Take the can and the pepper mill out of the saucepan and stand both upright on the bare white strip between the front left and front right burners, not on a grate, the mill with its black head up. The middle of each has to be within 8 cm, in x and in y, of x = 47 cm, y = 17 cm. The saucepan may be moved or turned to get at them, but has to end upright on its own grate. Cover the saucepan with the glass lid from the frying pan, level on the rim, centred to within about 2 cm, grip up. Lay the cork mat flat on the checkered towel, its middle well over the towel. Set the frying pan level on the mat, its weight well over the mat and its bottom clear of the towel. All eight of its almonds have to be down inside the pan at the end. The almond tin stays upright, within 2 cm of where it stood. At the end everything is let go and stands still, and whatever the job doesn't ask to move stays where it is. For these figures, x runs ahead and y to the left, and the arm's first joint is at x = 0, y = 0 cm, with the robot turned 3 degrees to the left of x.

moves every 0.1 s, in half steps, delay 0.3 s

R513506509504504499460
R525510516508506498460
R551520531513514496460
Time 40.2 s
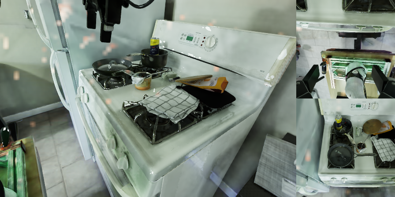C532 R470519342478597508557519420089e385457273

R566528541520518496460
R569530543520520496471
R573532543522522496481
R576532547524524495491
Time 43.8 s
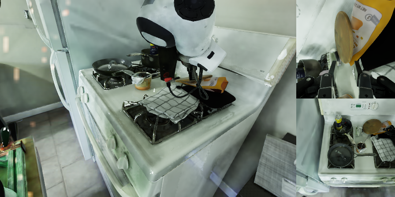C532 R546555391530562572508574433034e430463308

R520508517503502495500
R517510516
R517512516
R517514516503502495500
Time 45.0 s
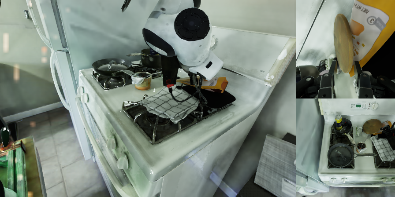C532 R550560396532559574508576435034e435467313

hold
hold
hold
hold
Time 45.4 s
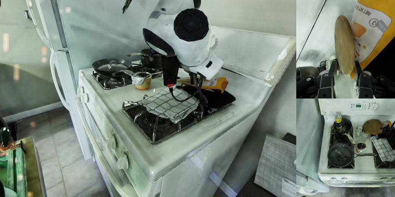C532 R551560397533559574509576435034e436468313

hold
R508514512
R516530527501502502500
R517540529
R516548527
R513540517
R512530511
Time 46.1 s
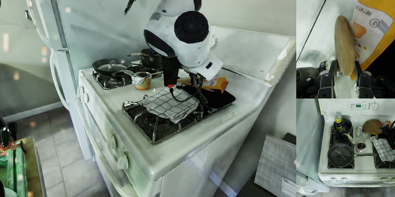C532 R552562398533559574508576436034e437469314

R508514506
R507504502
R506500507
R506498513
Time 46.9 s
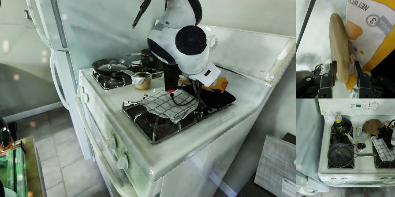C532 R554568402533559574508576436034e441473318

R503502503
hold
R501500502500502500466
R501500502500502500466
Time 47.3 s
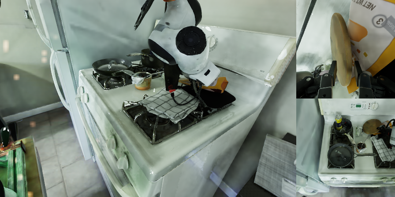C532 R554568404533559574508576436034e441474318

R499500502500502500470
R499500502500500500481
R499502502500500500488
R498502501498500501488
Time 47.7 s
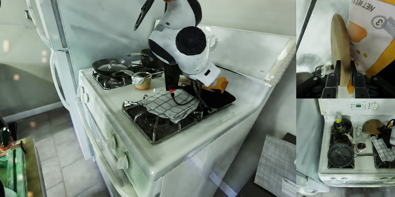C532 R555568404534559574508576436016e442474319

R498504501498500501488
R498504501
R498504499
R499504498
R499504496
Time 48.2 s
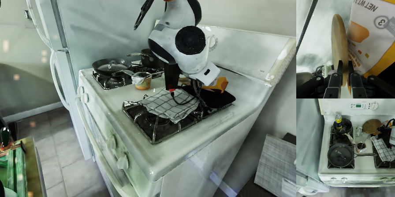C532 R555568404534558574508576436012e441474319

R498494492501498502490
R499484488502498501490
R502468472508496500490
R504452457512494499490
R507446444516494497490
R504442441517492495490
R496444445517492495490
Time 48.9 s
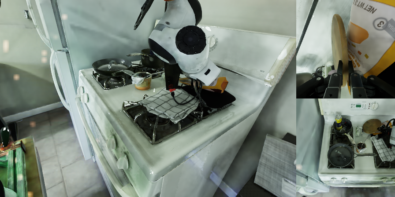C532 R556568403534558574508577436012e441474318

R489450453515492496490
R484456465513492496490
R481460472513494496490
R483462476512494497490
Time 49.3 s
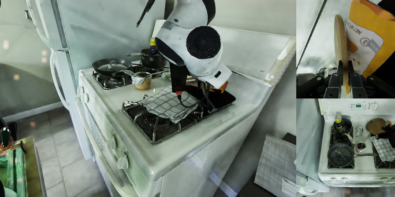C532 R559564396534554577509579440012e442472315

R483462476512494497490
R485462475512494497490
R486460473512494497490
R485462477512494497490
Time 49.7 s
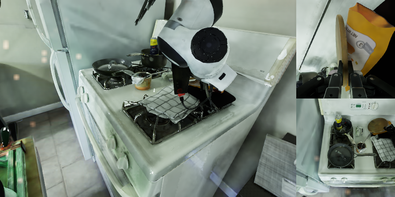C532 R560562393534552579510581442011e442471313

R482464482512494497490
R482468487510494497490
R481470491510496497490
R481470491507496496490
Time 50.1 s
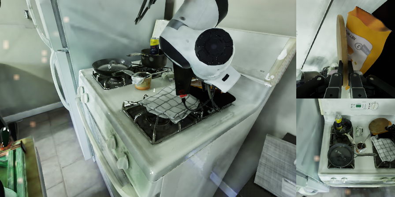C532 R561561391533551580510582444011e442471312

R481470491507496496490
R483472490507496496490
R488478493506498498490
R491488496
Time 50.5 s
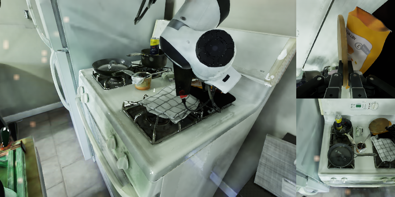C532 R560560390533549581511583445011e441470311

R496498501
R499504504
R502506506
R506504505
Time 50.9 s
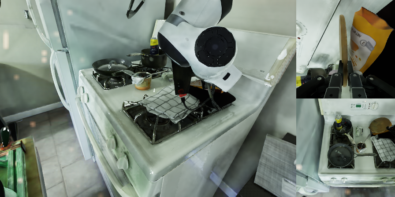C532 R558556389532547582513584447010e439468309

R507504502
R508504500
R508504500
R507504502
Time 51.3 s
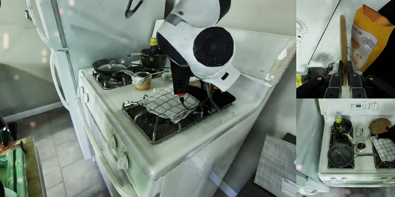C532 R557556389532547583513584448010e439468309

R507504502
R507504502
R507504502
R507502502
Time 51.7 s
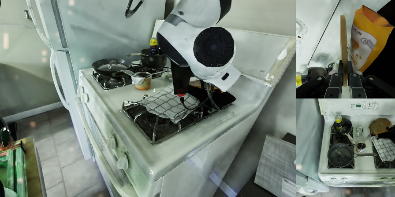C532 R557556389532547583513584448010e439468309

R507502502
R507500502
R504500501
hold
hold
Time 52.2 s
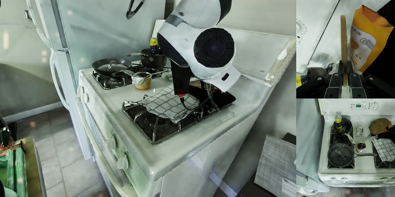C532 R558557389532547583513584448010e439469309

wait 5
R491490492501498502491
R484480482501496504491
R469462459504490507491
R451444437507484510491
R432444418510478514491
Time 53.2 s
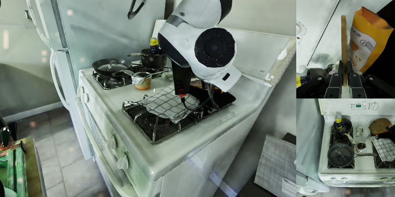C532 R558557389532547582513584447010e440469309

R420452404511476518491
R416466410511476518491
R412480413512474521491
R411492415513470523491
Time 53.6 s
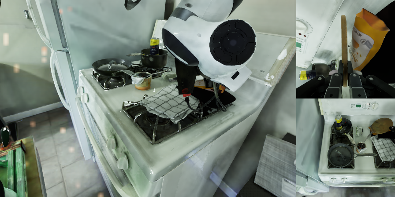C532 R557551382526545585513586450010e438467305

R414498419513470523491
R415504416513470523491
R414508419513470523491
R420512425512472521491
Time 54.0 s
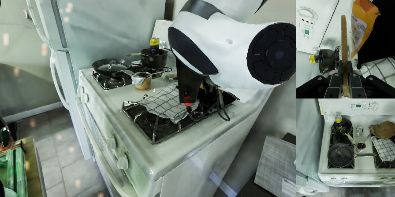C532 R549549369512541590512590457010e437464299

R422530433512474519491
R422546439509474518491
R436540458508480514491
R448550471505484511491
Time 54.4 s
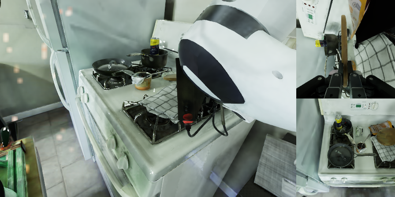C532 R540549359498536593509593464010e438465295

R460554483504488507491
R466554489503490503491
R470552490503492503491
R474536491503492503491
